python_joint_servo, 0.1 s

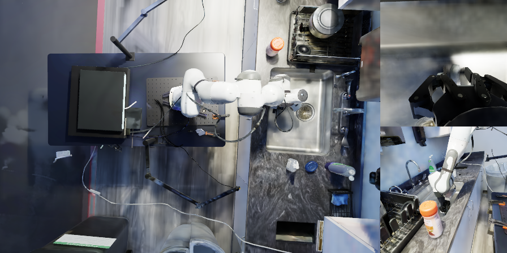R joints -8 42 5 -115 -6 145 8, 531 -15 15, -21 3 -98, 12 99 0, 50. Camera 47 -187 2157, -4 1 -100, 100 -3 -4
arm.servo_j([-0.132, 0.736, 0.088, -2.002, -0.101, 2.524, 0.144])
arm.gripper.move(0.050)

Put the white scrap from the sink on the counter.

arm.servo_j([-0.127, 0.741, 0.083, -1.999, -0.100, 2.530, 0.145])
